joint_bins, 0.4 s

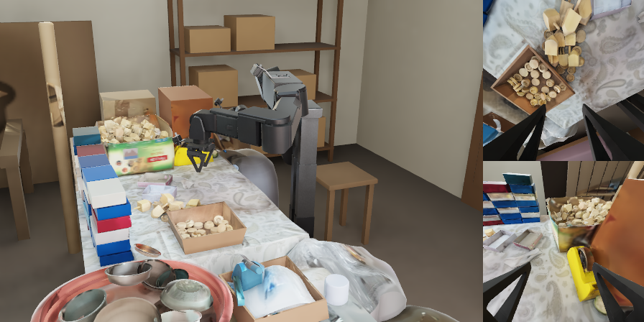R joints 18 5 -2 -149 -3 -2 63, 400 -215 196, 93 0 -37, 1 -100 3, 99. L joints 82 -71 -85 119 87 23 -89, 457 323 208, 1 0 -100, -43 -90 0, 56. Torso joints 100. Base. Camera 522 1943 816, -12 -93 -34, -99 13 0

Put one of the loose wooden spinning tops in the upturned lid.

128 128 128 128 128 128 128 253 128 128 128 128 128 128 128 141 128 144 126 126
